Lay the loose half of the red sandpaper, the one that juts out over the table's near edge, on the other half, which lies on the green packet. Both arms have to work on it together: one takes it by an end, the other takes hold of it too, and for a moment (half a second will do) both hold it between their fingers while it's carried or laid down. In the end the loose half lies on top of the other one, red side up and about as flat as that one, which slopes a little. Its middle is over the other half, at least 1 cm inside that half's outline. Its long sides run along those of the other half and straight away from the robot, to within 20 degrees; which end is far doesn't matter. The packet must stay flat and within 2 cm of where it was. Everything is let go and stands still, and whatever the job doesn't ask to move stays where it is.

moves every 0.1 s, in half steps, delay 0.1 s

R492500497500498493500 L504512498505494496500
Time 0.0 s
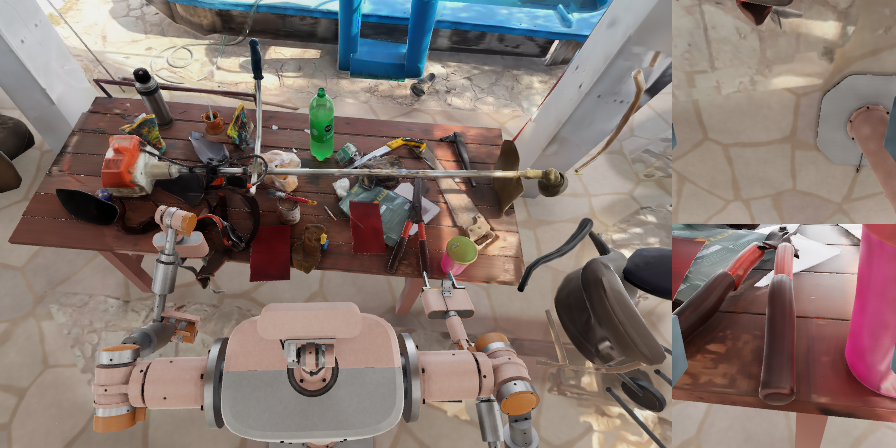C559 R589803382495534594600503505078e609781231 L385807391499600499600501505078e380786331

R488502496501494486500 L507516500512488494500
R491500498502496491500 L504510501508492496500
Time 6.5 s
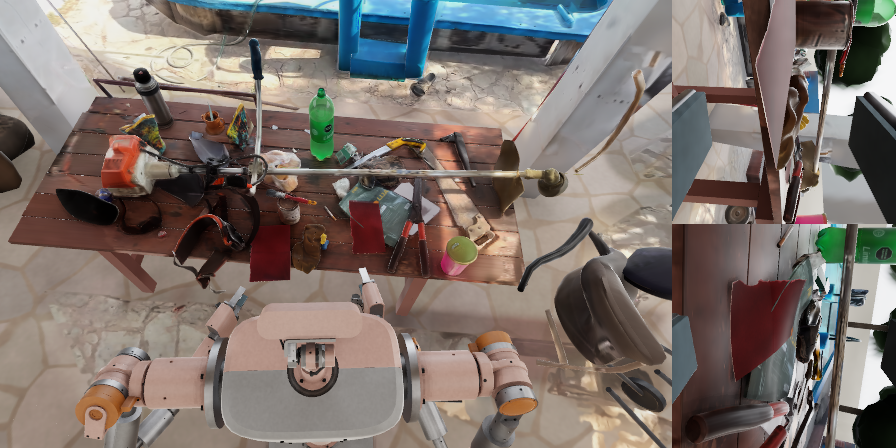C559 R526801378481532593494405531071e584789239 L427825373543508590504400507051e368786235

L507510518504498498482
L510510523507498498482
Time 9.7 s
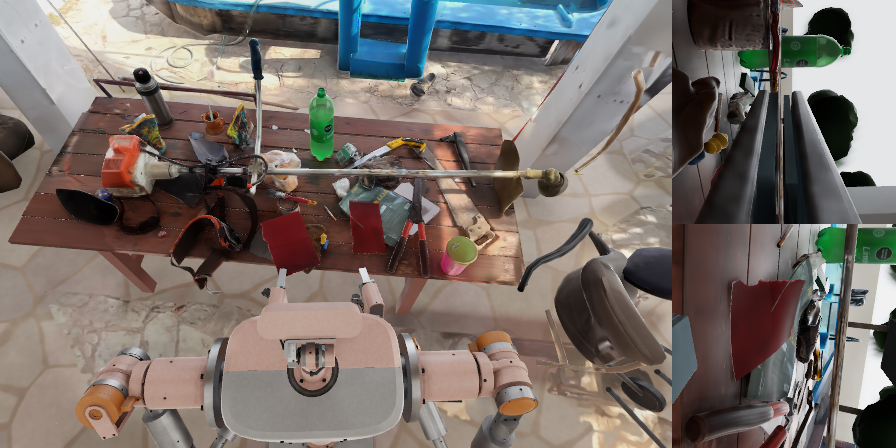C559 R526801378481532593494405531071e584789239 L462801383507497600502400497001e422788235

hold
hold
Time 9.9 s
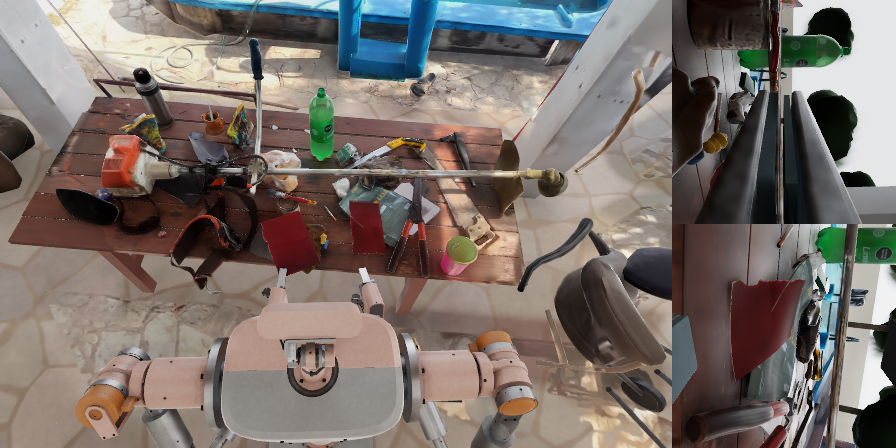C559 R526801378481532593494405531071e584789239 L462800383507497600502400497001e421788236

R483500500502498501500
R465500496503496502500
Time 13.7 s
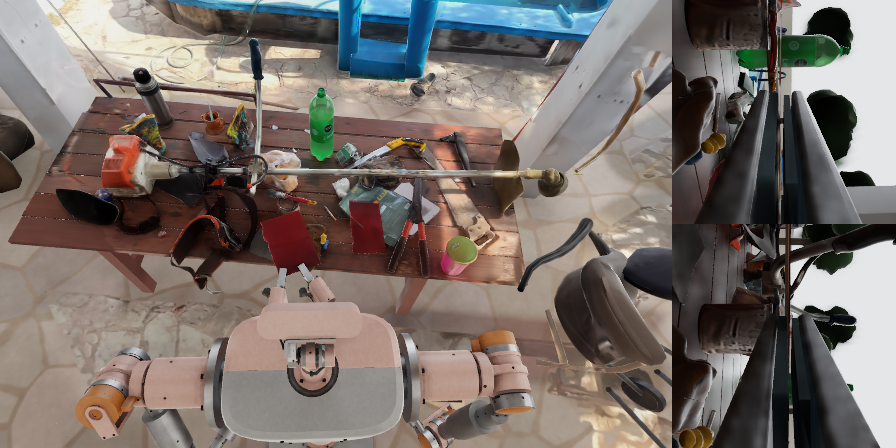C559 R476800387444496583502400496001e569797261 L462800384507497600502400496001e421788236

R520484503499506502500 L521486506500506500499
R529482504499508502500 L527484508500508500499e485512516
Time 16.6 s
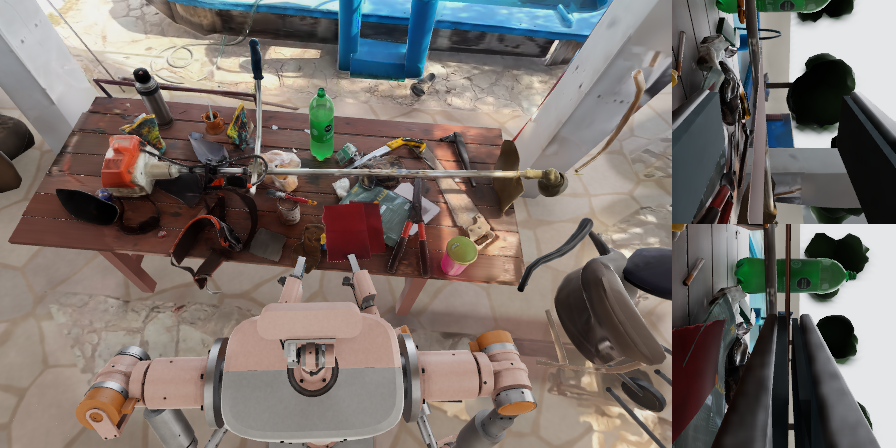C559 R518796395471499596501400499002e574793248 L478790387523496597501400496042e421791242

R550530523498508499500
R540522517498506499500
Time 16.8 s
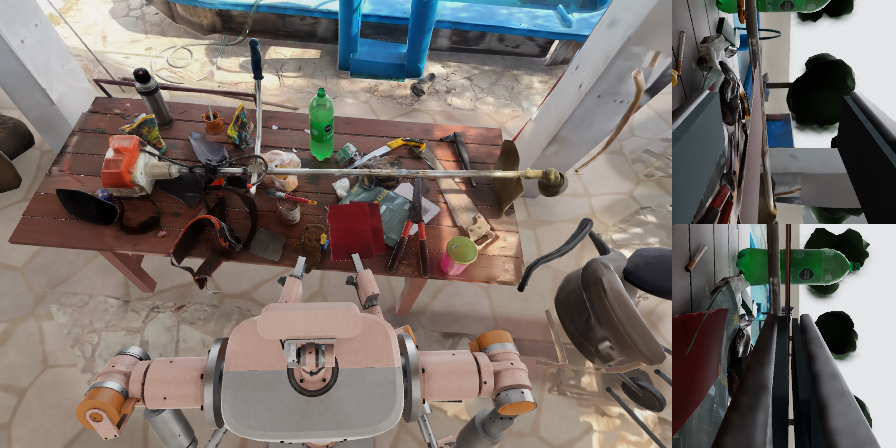C559 R522798396473499596501400500002e574793248 L478790387523496597501400496042e421791242

R534524518500504500500
R545536524498506499500
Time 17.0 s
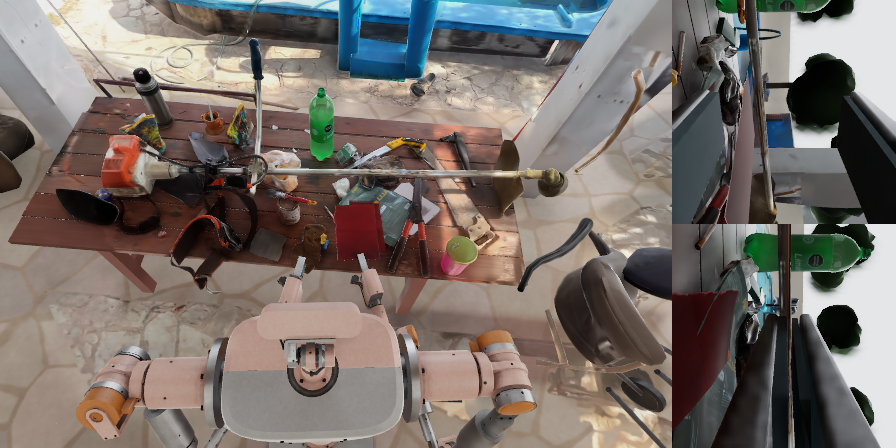C559 R526801398475500597501400500002e574793249 L478790387523496597501400496042e421791242

R536528519
R529530522
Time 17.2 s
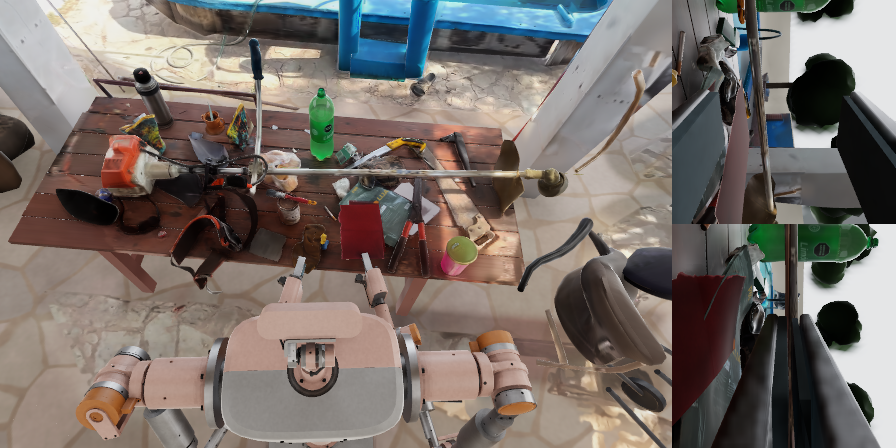C559 R530805400477501597500400501002e575794250 L478790387523496597501400496042e421791242

R534542528499504502500
R529534522
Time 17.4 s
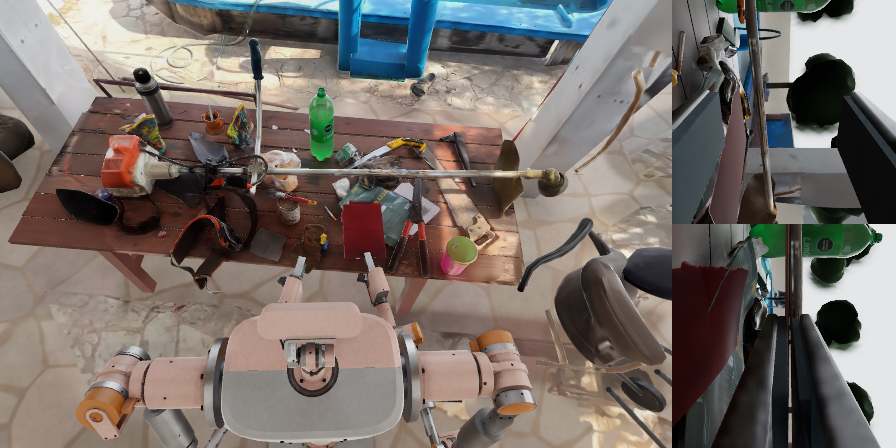C559 R533808403478501597500400501002e576795252 L478790387523496597501400496042e421791242

R521528518
R516528519
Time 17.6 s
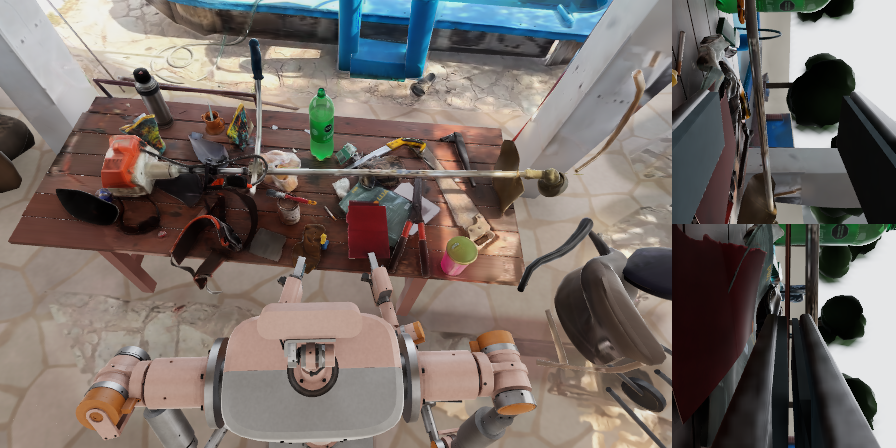C559 R536812405479501598500400502002e576796254 L478790387523496597501400496042e421791242

R512522514
R509518512
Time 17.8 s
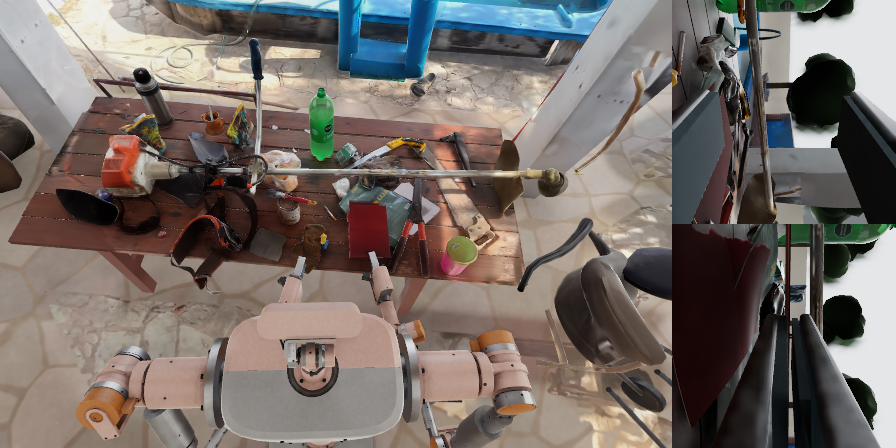C559 R537814406479502598500400502002e576796256 L478790387523496597501400496042e421791242

R508520513
R506514509
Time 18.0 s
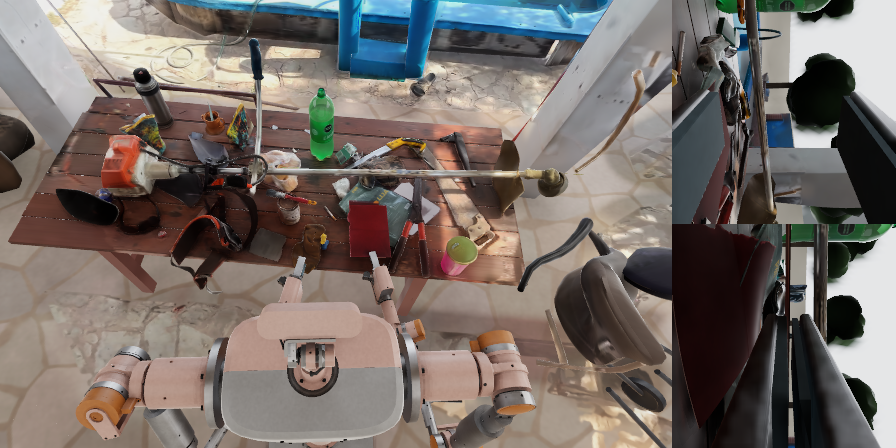C559 R538816408479501598500400501002e576797257 L478790387523496597501400496042e421791242

R504510505
R504512505
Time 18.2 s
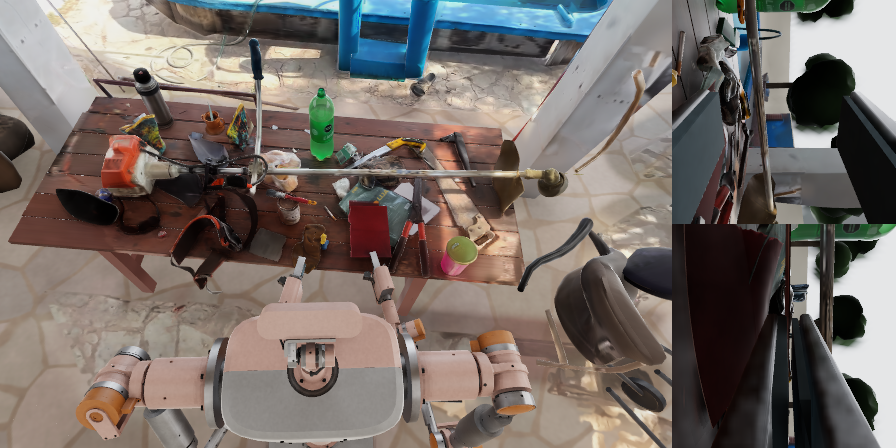C559 R538818408479502598500400502002e575797258 L478790387523496597501400496042e421791242

R504508505500500500514
R500502503500500500512
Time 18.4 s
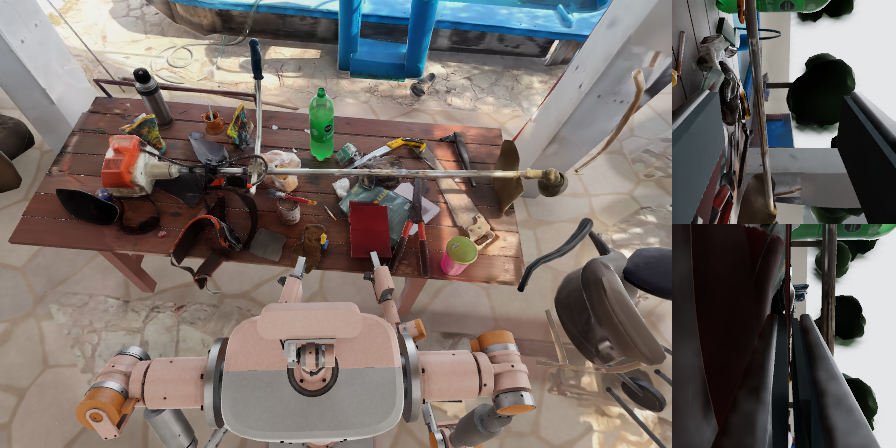C559 R539819409479502598500400502006e575797258 L478790387523496597501400496042e421791242

hold
hold
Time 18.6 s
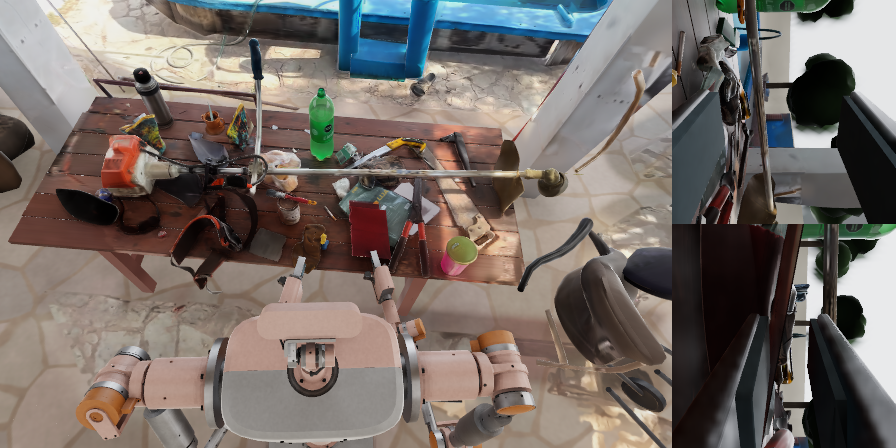C559 R539819409479502598500400502014e575797259 L478790387523496597501400496042e421791242

hold
hold
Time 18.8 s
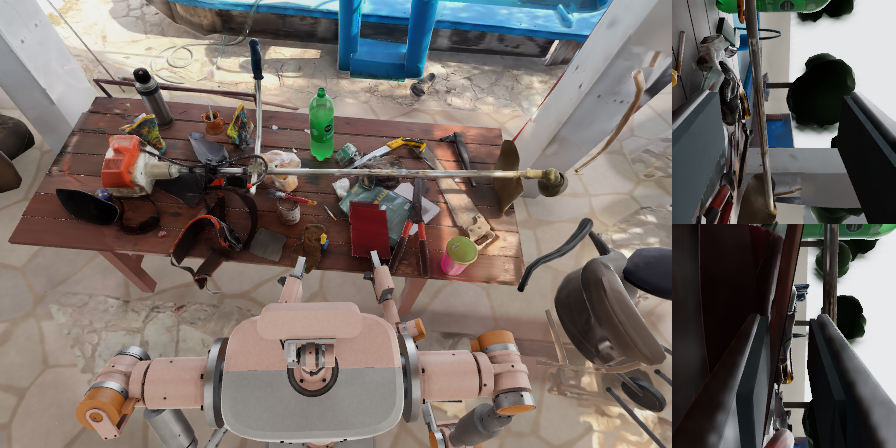C559 R539819409479502598500400502014e576797259 L478790387523496597501400496042e421791242

R502504501487500498500
R502510501472500494500
R497506500469498492505
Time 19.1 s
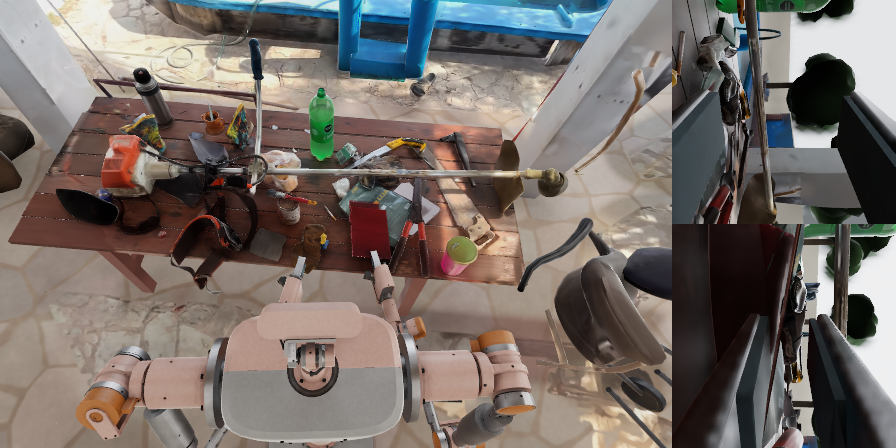C559 R539820409480509597500400509014e580798260 L478790387523496597501400496042e421791242

R494506501469498492505
R496506502467498490500e558510556
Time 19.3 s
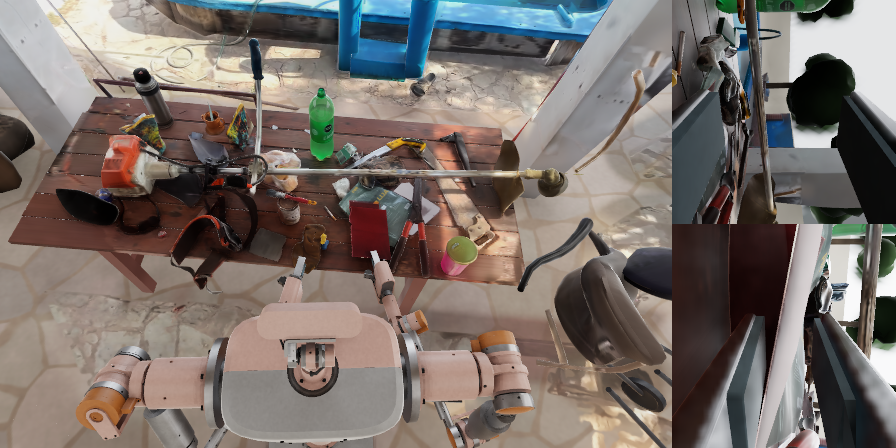C559 R539822409480522595497402522018e590800264 L478790387523496597501400496042e421791242

R496504502469498492500e534508558
R498502503468500496500
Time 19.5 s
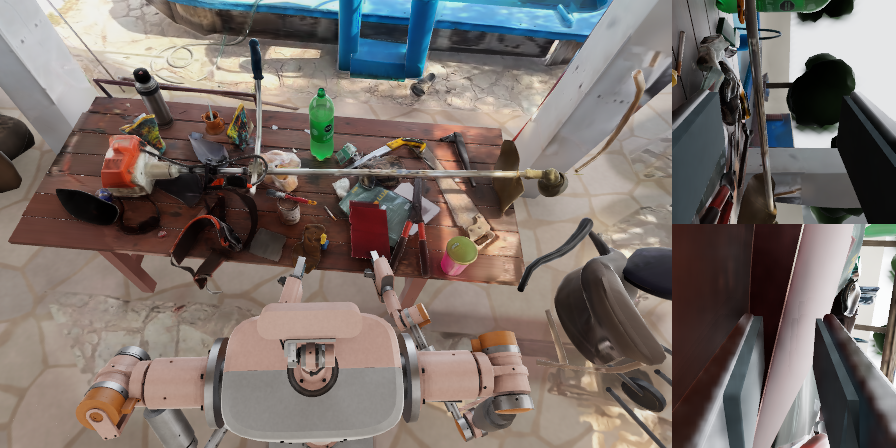C559 R539823410481534592493406534018e596801270 L478790387523496597501400496042e421791242

R498502503468500493500
R498498503482500497500
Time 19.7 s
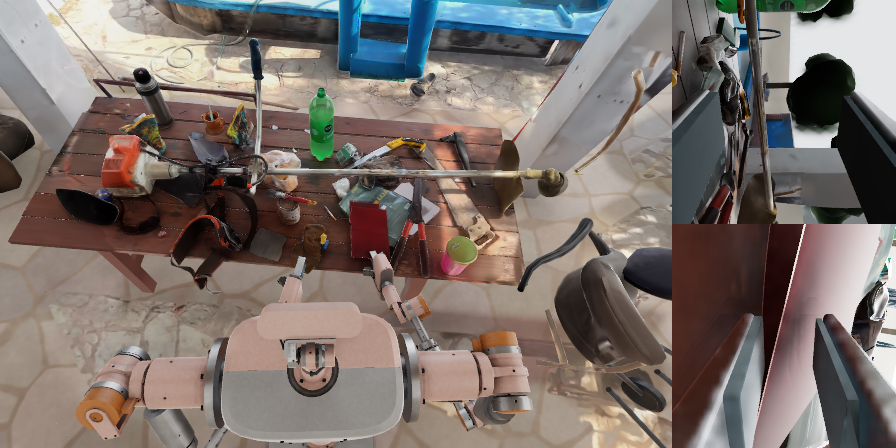C559 R539824410482546587491411545018e598802276 L478790387523496597501400496042e421791242

R498494503
hold
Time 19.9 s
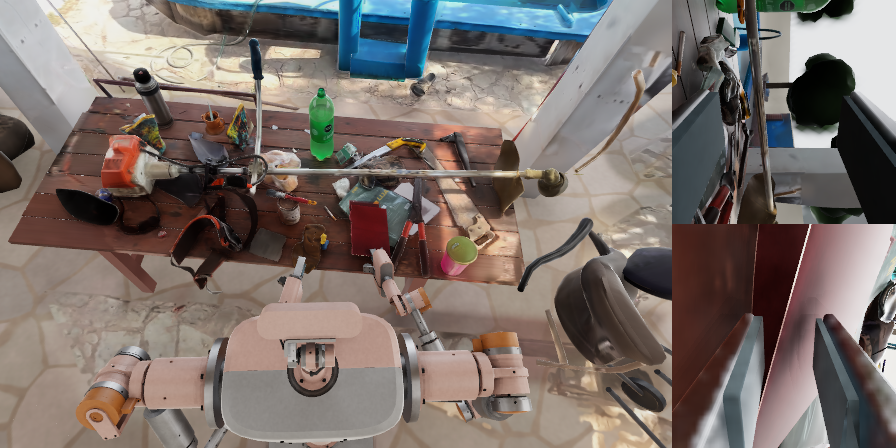C559 R539823411482550585490413549018e598802280 L478790387523496597501400496042e421791242

hold
hold
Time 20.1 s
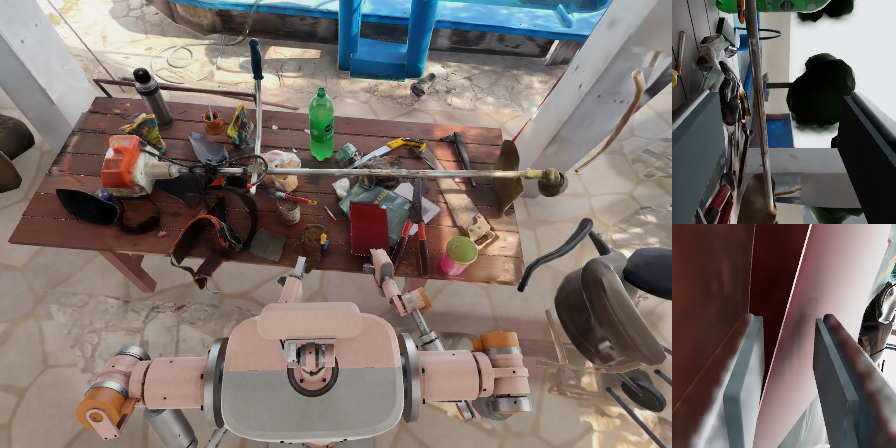C559 R539822411482549585491413548018e598802280 L478790387523496597501400496042e421791242

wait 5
R502500491
R503500480
R506500469
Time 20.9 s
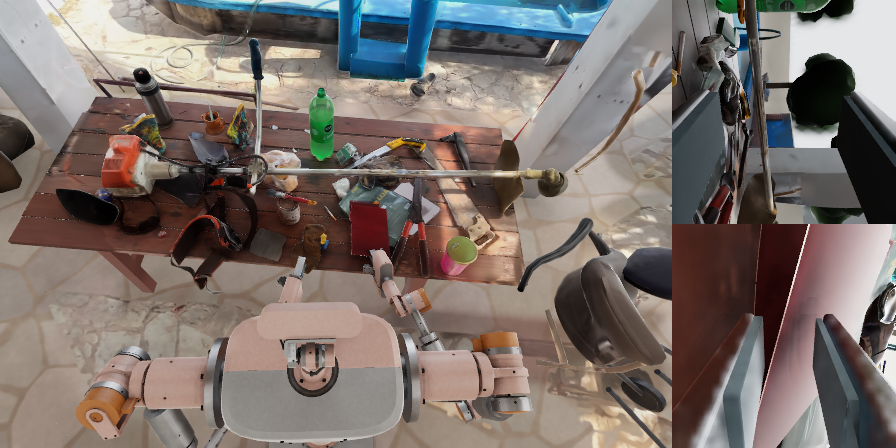C559 R539822409482550585490413549018e598802279 L478790387523496597501400496042e421791242

R508498463
R510486457500500500509
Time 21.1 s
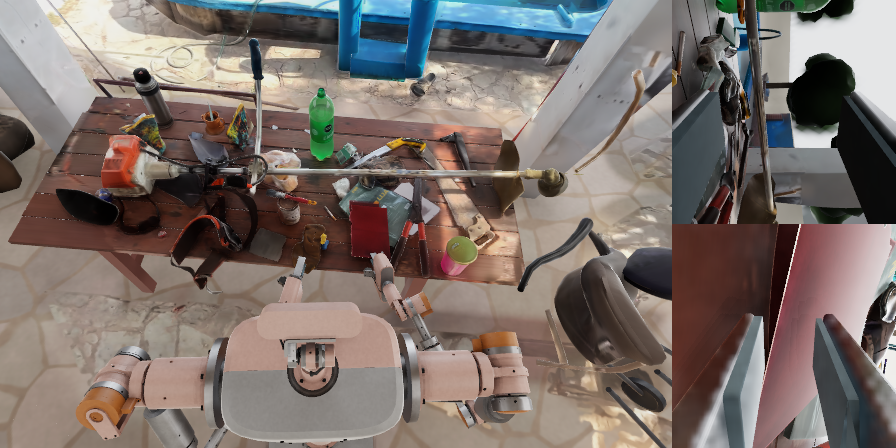C559 R539823407482550585490413549018e599802277 L478790387523496597501400496042e421791242

R512474451502500501509
R510458453506500502515
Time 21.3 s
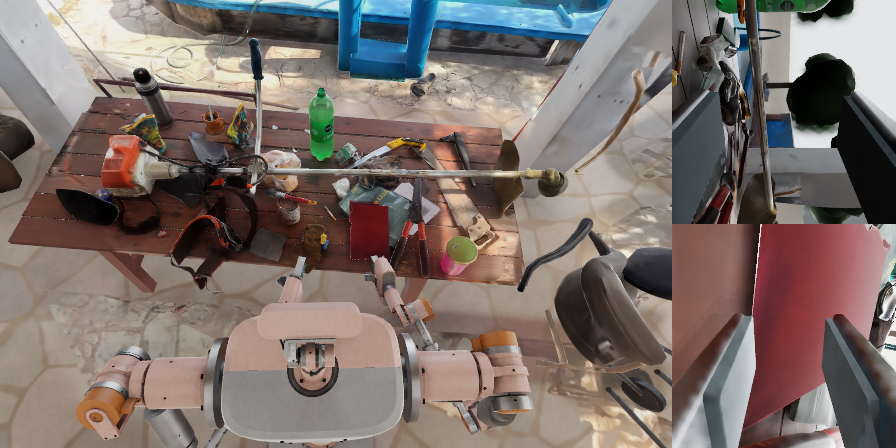C559 R540820401481549585490413548026e600801271 L478790387523496597501400496042e421791242

R511446456509500502513
R509442464509500502515
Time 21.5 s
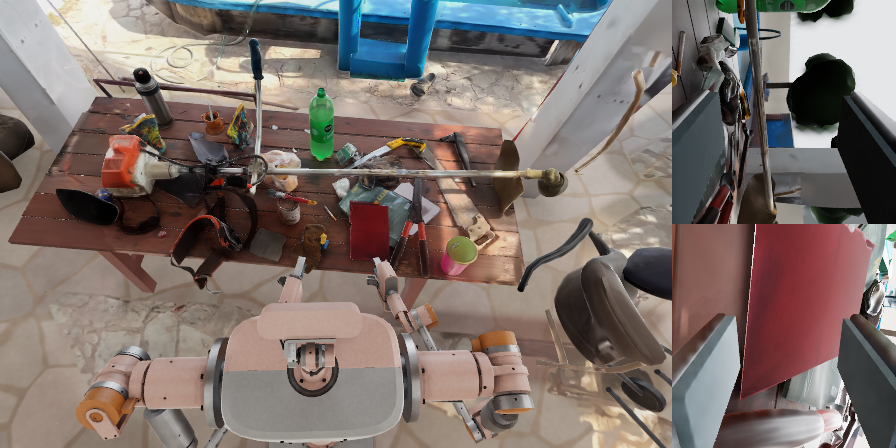C559 R541815396481547586491412546039e602799267 L478790387523496597501400496042e421791242

R508442473510500503512
R505454484509500502511
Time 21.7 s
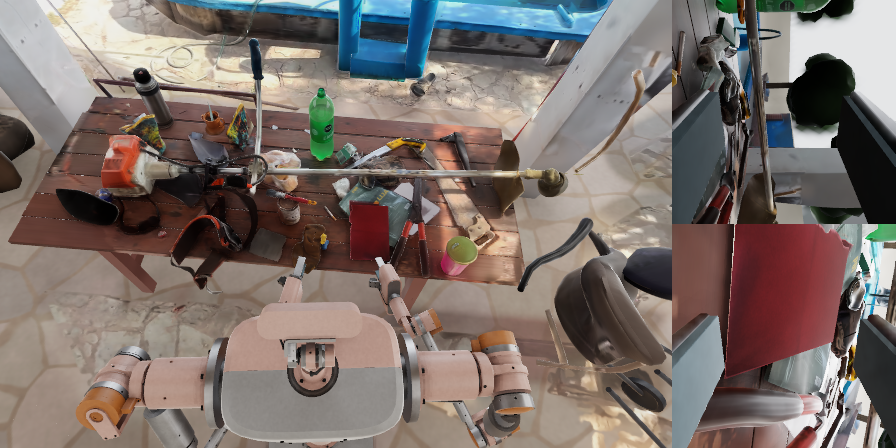C559 R542809393480544588491410543051e603798263 L478790387523496597501400496042e421791242

R503466490506500502508
R502482497
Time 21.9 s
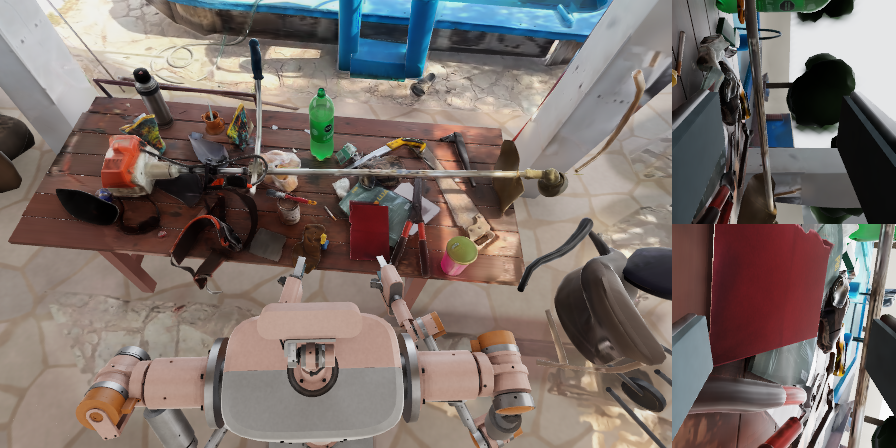C559 R542806391480542589492409541059e604798261 L478790387523496597501400496042e421791242

R503496500e492500494
Re491500496
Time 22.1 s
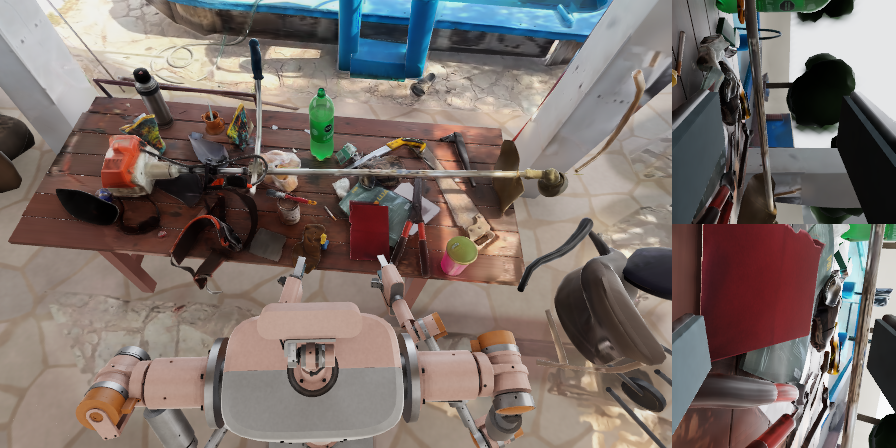C559 R542803391480540589492408540060e604798261 L478790387523496597501400496042e421791242

hold
hold
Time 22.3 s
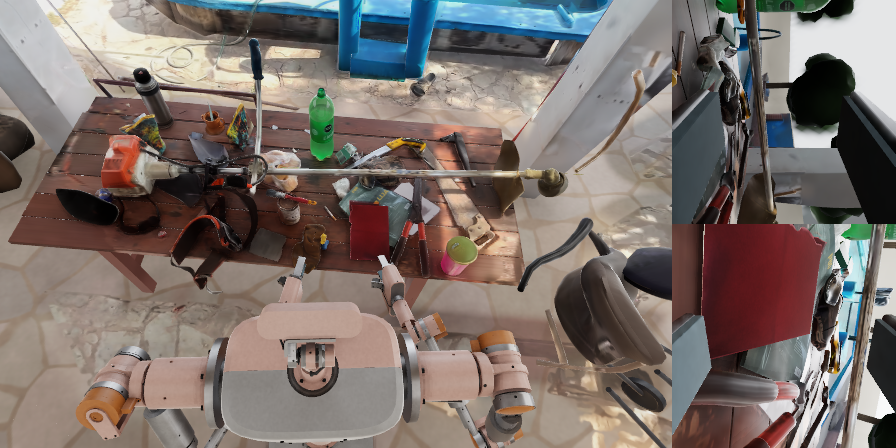C559 R543803391480540589492409540060e604797260 L478790387523496597501400496042e421791242

hold
hold
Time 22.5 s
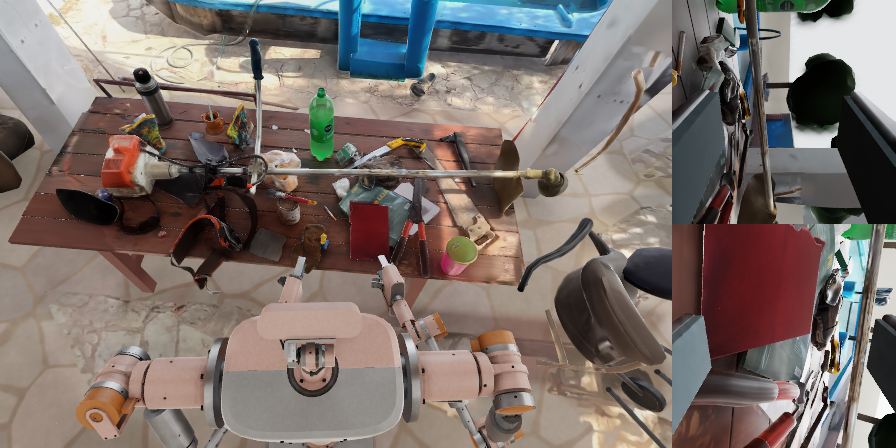C559 R543803391480540589492409540060e604797260 L478790387523496597501400496042e421791242

hold
hold
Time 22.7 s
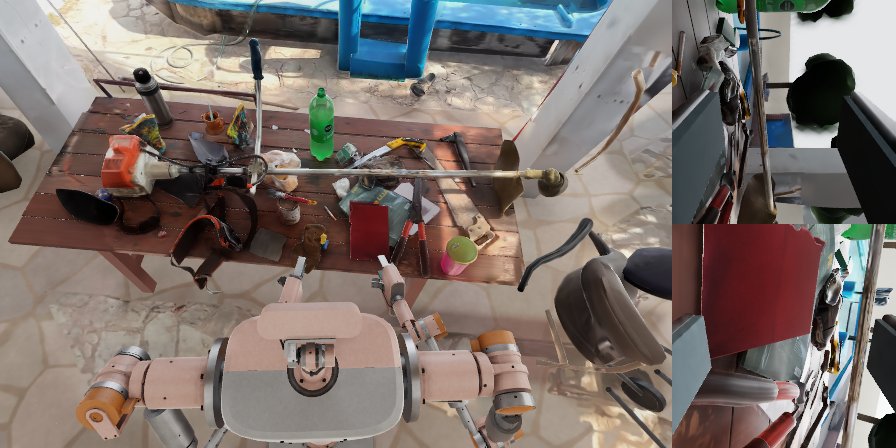C559 R543803391480540589492409540060e604797260 L478790387523496597501400496042e421791242

hold
hold
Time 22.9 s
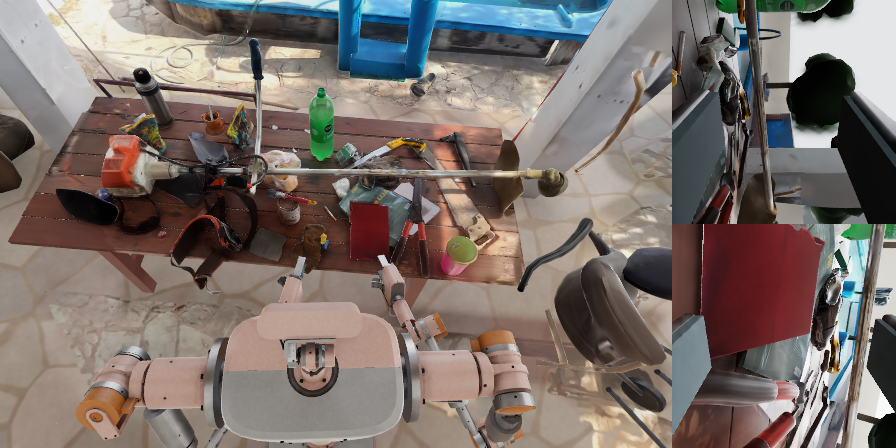C559 R543803391480540589492408540060e604797260 L478790387523496597501400496042e421791242

hold
hold
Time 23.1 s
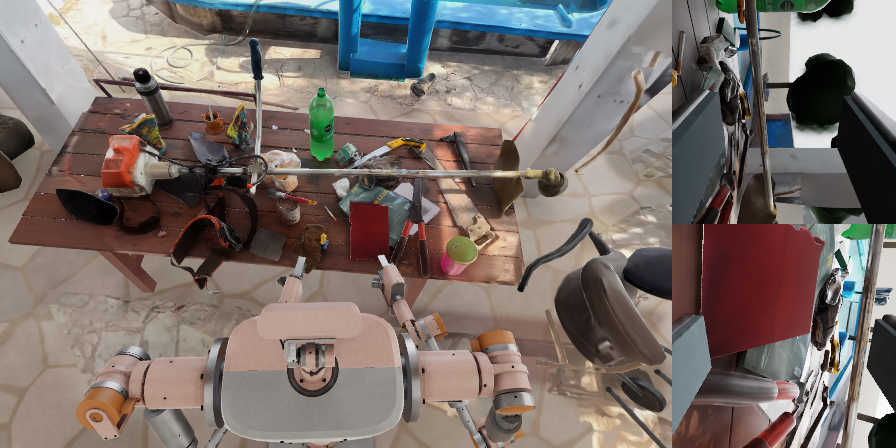C559 R543803391480540589492408540060e604797260 L478790387523496597501400496042e421791242

hold
hold
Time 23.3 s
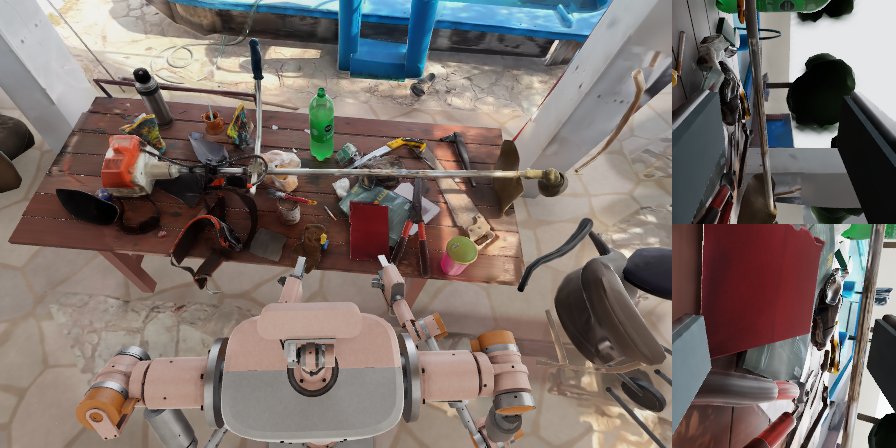C559 R543803391480540589492408540060e604797260 L478790387523496597501400496042e421791242

hold
hold
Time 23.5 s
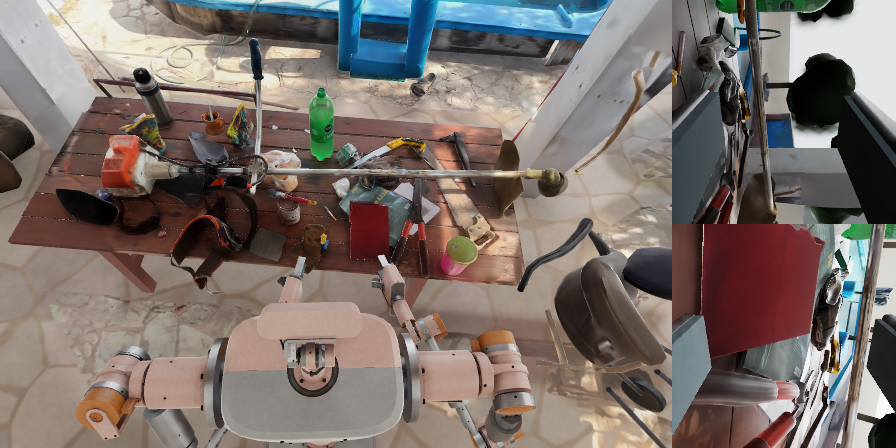C559 R543803391480540589492408540060e604797260 L478790387523496597501400496042e421791242

done
